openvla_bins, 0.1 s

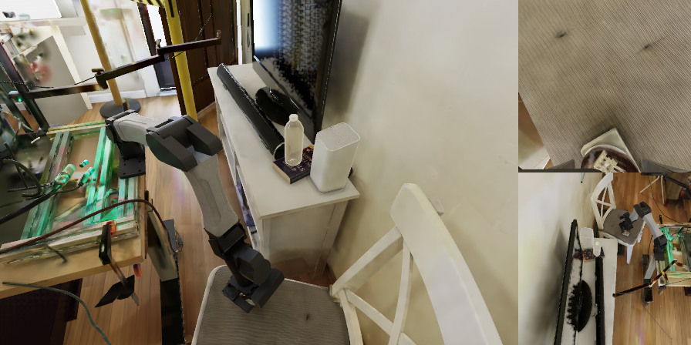R -33 342 783, 32 82 48, -65 56 -52, 74. Camera 978, 0 -73 -68

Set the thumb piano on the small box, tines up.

129 123 121 126 128 126 255
